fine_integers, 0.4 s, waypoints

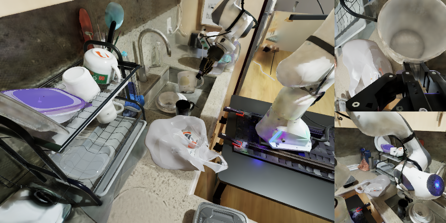R 387 -122 338, 38 59 -71, -21 -69 -69, 17. Camera 291 636 797, 25 -68 -69, -94 -34 0
38723,-12216,33815,-23489,4459,-3727,1708

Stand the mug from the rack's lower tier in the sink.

38775,-28316,31597,-26182,2376,-1462,0
